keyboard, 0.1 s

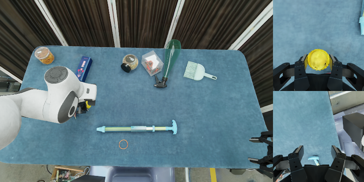R 440 581 6, -24 97 9, -33 0 -94, 60. L -241 744 227, -1 100 2, 1 2 -100, 45. Camera 813, 2 93 37, 100 -2 0

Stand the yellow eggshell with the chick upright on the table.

L> x40
